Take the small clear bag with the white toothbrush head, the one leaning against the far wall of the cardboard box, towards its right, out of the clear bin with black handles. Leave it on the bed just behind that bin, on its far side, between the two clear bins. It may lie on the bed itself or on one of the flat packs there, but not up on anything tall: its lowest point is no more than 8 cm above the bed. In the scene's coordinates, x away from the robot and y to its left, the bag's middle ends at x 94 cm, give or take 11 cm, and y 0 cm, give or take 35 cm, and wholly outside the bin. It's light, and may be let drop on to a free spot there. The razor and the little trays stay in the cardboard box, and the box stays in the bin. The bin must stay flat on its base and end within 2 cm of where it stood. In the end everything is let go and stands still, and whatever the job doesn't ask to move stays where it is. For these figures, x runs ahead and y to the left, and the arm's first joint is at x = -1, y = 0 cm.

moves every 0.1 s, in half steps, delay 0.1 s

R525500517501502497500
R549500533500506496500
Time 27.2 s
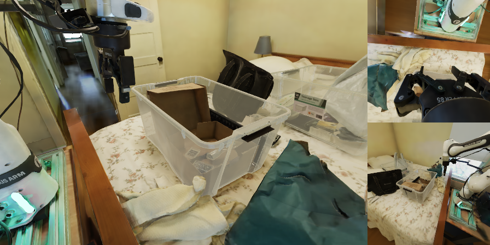C529 R457542356490599490436501576088e354450321

R588500560500510493494
R617500584500514493494
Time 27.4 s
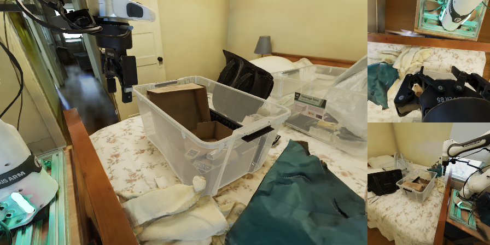C529 R460542357492599491436502577087e356449322

R640500601500516493492
R650502606500516493500
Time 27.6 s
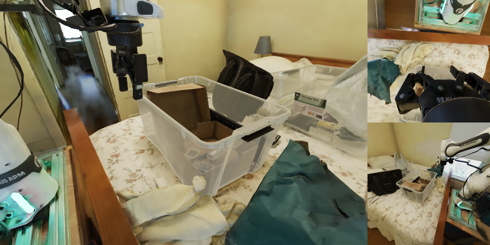C529 R467541362495600491438504578081e362447324

R654504608500518493493
R656504607501518494500
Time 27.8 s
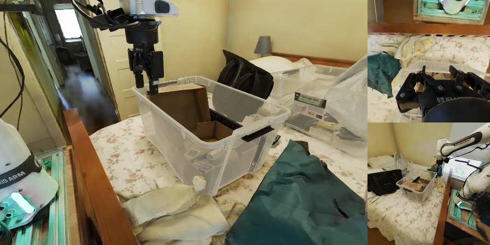C529 R477541369498600492441505580077e371444329

R656506607502518492491
R657506609502520492500
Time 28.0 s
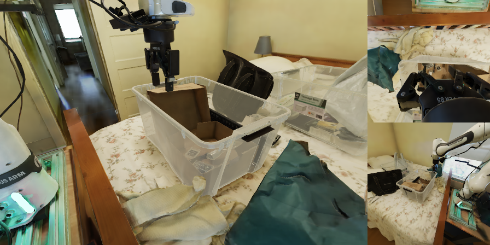C529 R487542376500600492444506582073e381443335

R655520605502520489491
R652534605502522489495
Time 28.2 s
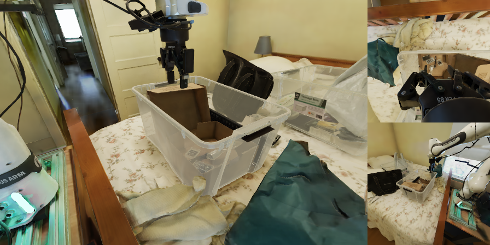C529 R497542383502600492447508585068e390444340

R643560599502520489494
R636582594502518492500
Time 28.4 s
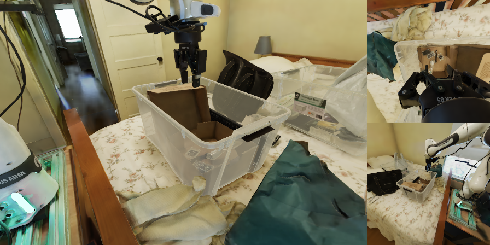C529 R507545389505600492451509587063e399445346

R621606582503516493500
R608622573503514493500
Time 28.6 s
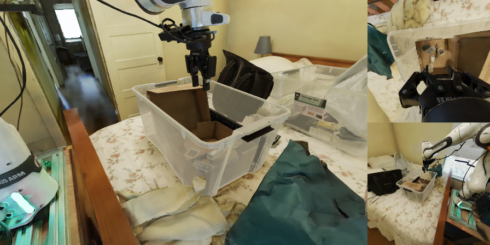C529 R515551395507599493455510589061e407448351

R590636559503514493500
R577642551503512493500
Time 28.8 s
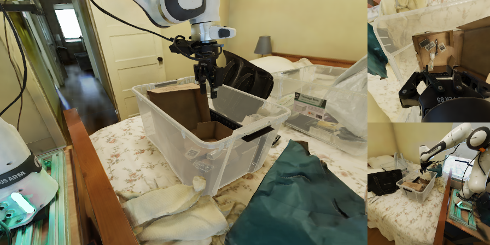C529 R522560400508599493457510590061e415452356

R562632541503512493495
R553618535503510493495
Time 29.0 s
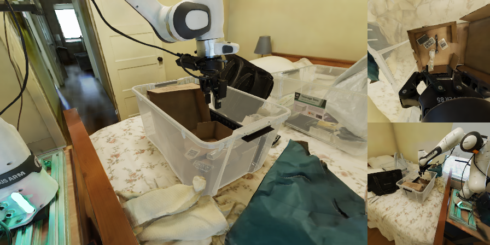C529 R526572402509599493459511591060e422457360

R544594529501508494500
R539574525501508494500
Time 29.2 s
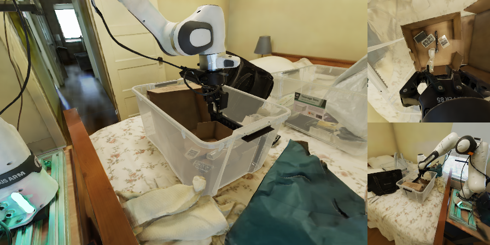C529 R529581404510599493461511591056e427461363

R533542519501506494500
R526518514501506494500
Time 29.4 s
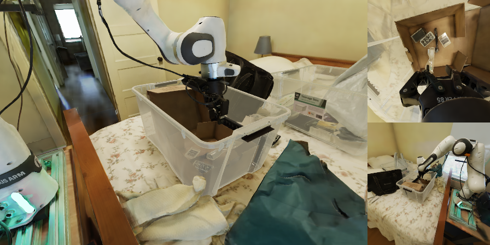C529 R530587405510599493462511592056e430464365

R521500510
R517492508
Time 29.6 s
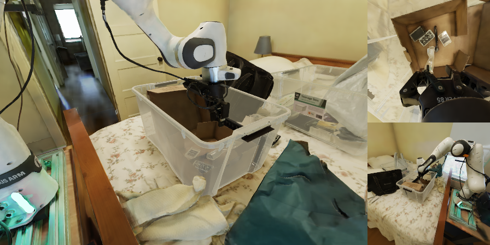C529 R531590406511599493462511592056e432465365

R515492505
R512494504
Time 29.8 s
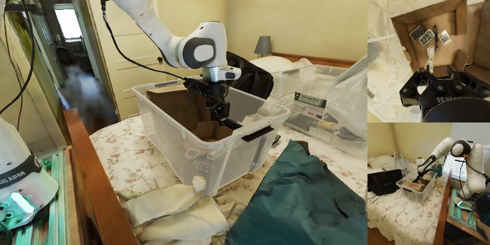C529 R532589407511599493463511592056e432465366

R509496504
R507498503
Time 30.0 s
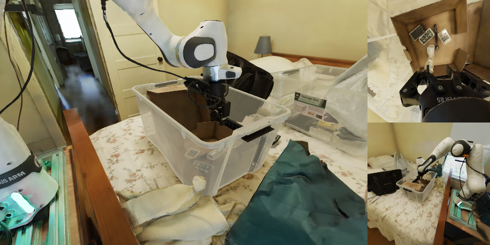C529 R533589407512599493464511593056e432465366

R506502501
R503502501
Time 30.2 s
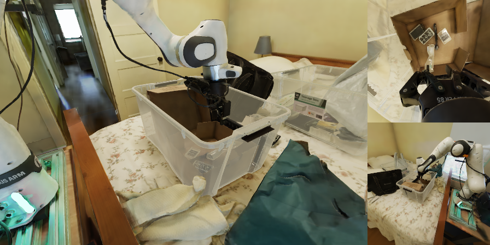C529 R533588407512599493464511593056e431466366

hold
hold
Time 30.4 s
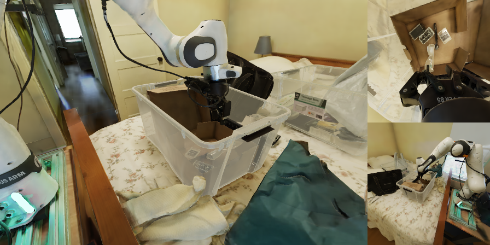C529 R533588407512599493464511593056e432466366

hold
hold
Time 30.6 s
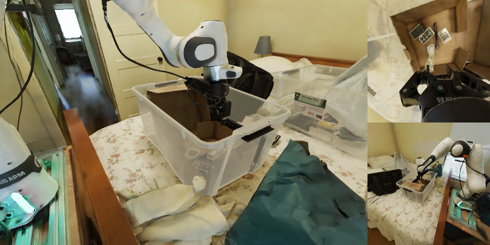C529 R533589407512599493464511593056e432466366

hold
R503522493
R505544490
R512578481500498500500
R516604476501496502500
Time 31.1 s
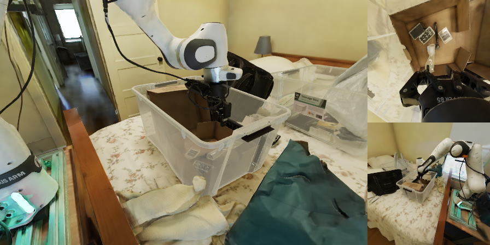C529 R534591407513599493465511593056e433467367

R517618475
R518620477
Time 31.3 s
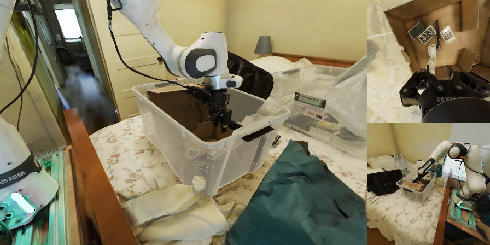C529 R535599405513599493465512593056e436470368

R520606483501494502500
R520590490501494502500
